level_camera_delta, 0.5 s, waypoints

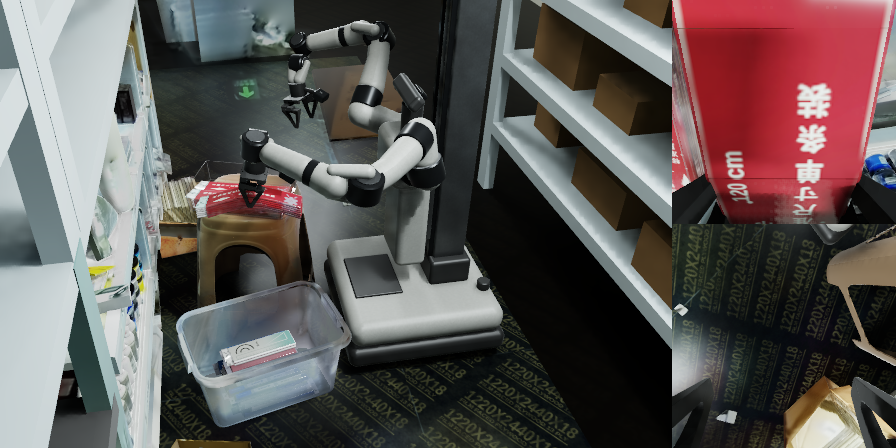R -110 1004 2095, 15 98 -10, -52 -1 -86, 89. L -226 962 1529, -16 99 0, -2 0 -100, 55. Base. Camera 1542, 0 56 83, 100 0 0

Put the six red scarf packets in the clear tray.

R500500500500500500499 L464495683501515500493 B500500500
